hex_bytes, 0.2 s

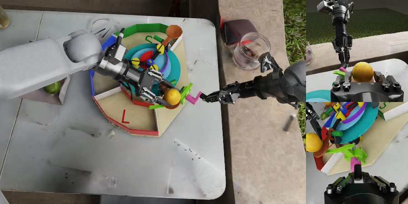R 181 811 334, -74 66 7, 51 50 70, 18. L 59 735 307, 83 50 -25, -29 0 -96, 50. Camera 896, 0 93 37, 100 0 0

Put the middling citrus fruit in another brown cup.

800800800800800800FFF7CE7FD8117F3815814813
